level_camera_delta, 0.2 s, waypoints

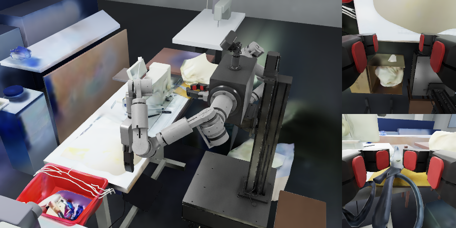R 134 1178 2063, -79 13 60, 60 0 80, 3. L -189 1153 1245, -1 100 1, 39 0 92, 106. Camera 1363, 0 56 83, 100 0 0

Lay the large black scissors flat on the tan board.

R490501508500500500497 L499498501500500500500
